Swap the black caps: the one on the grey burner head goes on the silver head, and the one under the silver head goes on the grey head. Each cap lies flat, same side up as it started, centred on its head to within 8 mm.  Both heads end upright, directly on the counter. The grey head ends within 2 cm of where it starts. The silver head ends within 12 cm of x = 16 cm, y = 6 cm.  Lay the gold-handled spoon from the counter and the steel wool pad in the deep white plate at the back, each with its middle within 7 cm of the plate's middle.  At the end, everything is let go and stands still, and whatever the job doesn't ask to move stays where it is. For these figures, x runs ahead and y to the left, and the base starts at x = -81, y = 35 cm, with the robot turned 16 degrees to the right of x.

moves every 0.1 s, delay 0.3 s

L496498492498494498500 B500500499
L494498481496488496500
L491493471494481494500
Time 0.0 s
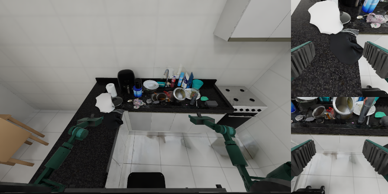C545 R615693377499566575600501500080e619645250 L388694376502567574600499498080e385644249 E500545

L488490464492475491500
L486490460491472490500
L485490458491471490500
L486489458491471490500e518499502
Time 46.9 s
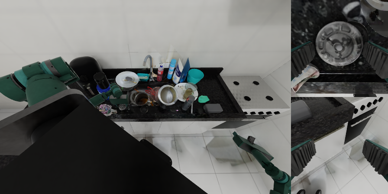C556 R677693287541566563583501445080e609645180 L442712362500600501600500500080e394640311 E534556

hold
hold
L500500500500501500491
L500500500500501499491
L500501500500500500494
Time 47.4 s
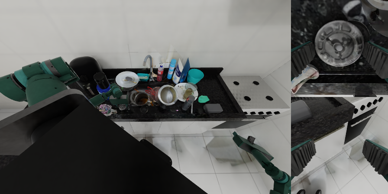C556 R677693287541566563583501445080e609645180 L442713361500600501600500500080e394640311 E534556

L500501500500500500494
L500500500500500500495
L500500500500500500505
hold
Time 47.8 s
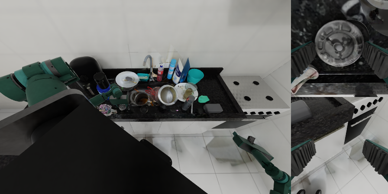C556 R677693287541566563583501445080e609645180 L443713361500600501600500499077e394640311 E534556

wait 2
L500492502
L500483504
L498485509500494500500
L497490513500488500500
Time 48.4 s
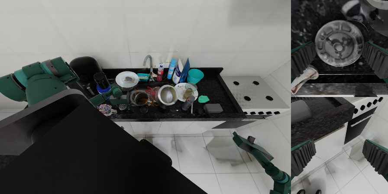C556 R677693287541566563583501445080e609645180 L443712361500600501600500499077e395641311 E534556

L495495523501481500500
L491499531501475500500
L492500532500475500500
L493500530500476500500
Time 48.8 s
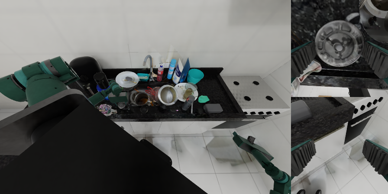C556 R677693287541566563583501445080e609645180 L441707366500600501599500517077e397641314 E534556

L497501523500480499500
L499504515500485499500
L499509510500492500500
L499512507
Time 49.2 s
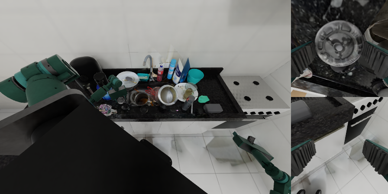C556 R677693287541566563583501445080e609645180 L438707378500600500586500550077e403642319 E534556

L499512502
L499511498
L499507498
L500502500
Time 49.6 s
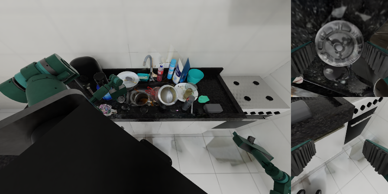C556 R677693287541566563583501445080e609645180 L437711381500600500582500557077e405642321 E534556

hold
hold
hold
L500502500
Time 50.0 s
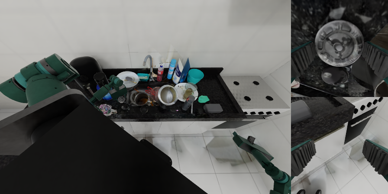C556 R677693287541566563583501445080e609645180 L437713382500600501582500557077e405642320 E534556

L500503500
L499503500
L499503500
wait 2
L500500500500501500514
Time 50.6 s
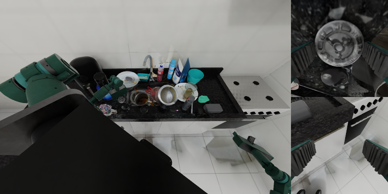C556 R677693287541566563583501445080e609645180 L437714382500600501582500557077e405642320 E534556

hold
hold
hold
hold
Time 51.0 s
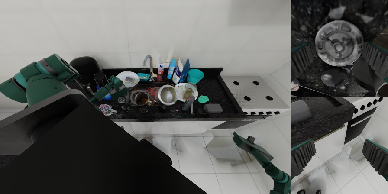C556 R677693287541566563583501445080e609645180 L437714382500600501583500556080e405642320 E534556

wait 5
L500493501
L500485502
L501483501
L502484500
L509486494501502499500
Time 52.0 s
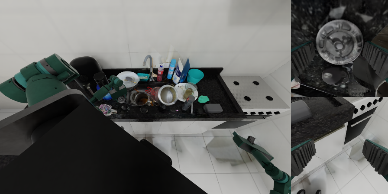C556 R677693287541566563583501445080e609645180 L437711381500600500583500556080e405642320 E534556

L515486489501505499500
L524489483500509500500
L532492479500511500500
L538494478500512500500
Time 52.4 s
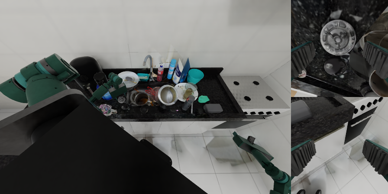C556 R677693287541566563583501445080e609645180 L440704380501600502585499553080e406642320 E534556

L540495477500513500500
L539494477500513500500
L537494477500512500500
L537494475500512500500
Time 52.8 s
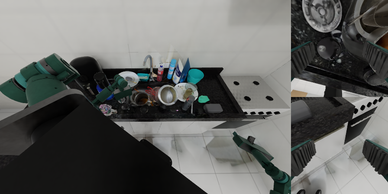C556 R677693287541566563583501445080e609645180 L455701370500600501593500537080e412643318 E534556

L538494473500513500500
L538496478500512500500
L538499481500510500500
L538505488500509499500e526498497
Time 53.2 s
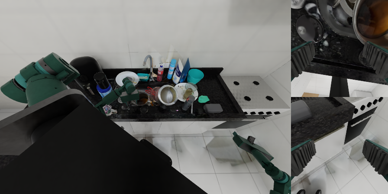C556 R677693287541566563583501445080e609645180 L471699359500600501598500519080e421644316 E534556

L539510493500508499500
L533513498500506500500
L527515502500504500500
L517512503
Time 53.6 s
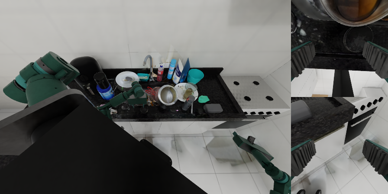C556 R677693287541566563583501445080e609645180 L488701353500600501600500505080e431643315 E534556

L508510502500501500500
L504505501
Le498500505
Le497500504
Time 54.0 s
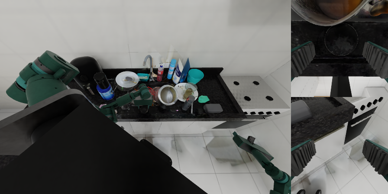C556 R677693287541566563583501445080e609645180 L495706354500600501600500501080e437642317 E534556

hold
hold
hold
L498503505
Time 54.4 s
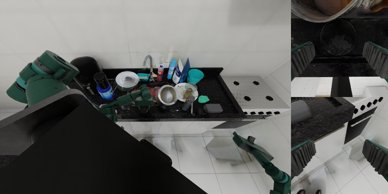C556 R677693287541566563583501445080e609645180 L496707353500600500600500499080e437642318 E534556

L497505509
L497506506
L498506501
L499504500
hold
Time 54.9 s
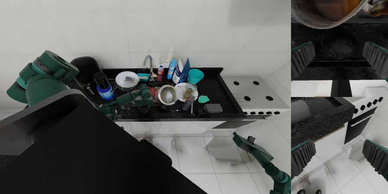C556 R677693287541566563583501445080e609645180 L496708356501600501600499500080e437642319 E534556

hold
hold
L501502497
L502504495
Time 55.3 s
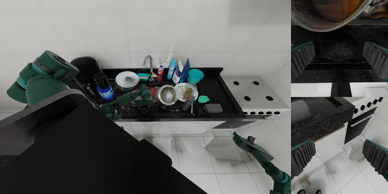C556 R677693287541566563583501445080e609645180 L496708356501600501600499500080e437642319 E534556

L501505496
L500506499
L500506500
L500506500
L499503500
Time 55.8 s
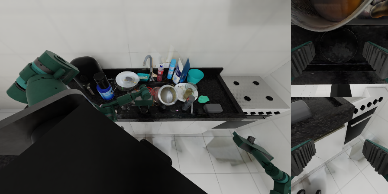C556 R677693287541566563583501445080e609645180 L496710356501600501600499500080e437642319 E534556

L499501500
L500501500500500501485
L500500500500500501485
L500500500500500500492
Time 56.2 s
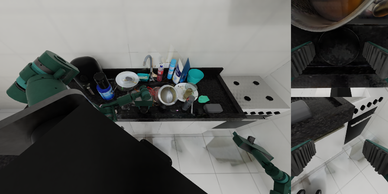C556 R677693287541566563583501445080e609645180 L496712356501600501600499500080e437642319 E534556

L500501500500500500495
L500500500500500500495
L500500500500500500495
L500501500500500500505
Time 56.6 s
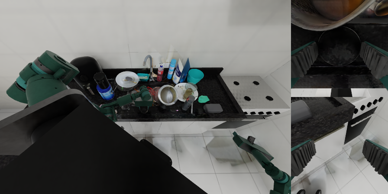C556 R677693287541566563583501445080e609645180 L496712355500600501600500500070e437642318 E534556

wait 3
L500495497
L501490495
L500487492
L499486489
L496482491500499501500
L494478494
L483484502500495500500
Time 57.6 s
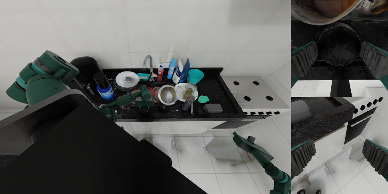C556 R677693287541566563583501445080e609645180 L496706352501600501600499500070e437642317 E534556

L473492509500492500500e479503504
L470496511500491500500e477503504
L470498512500491500500
L470500512500491500500
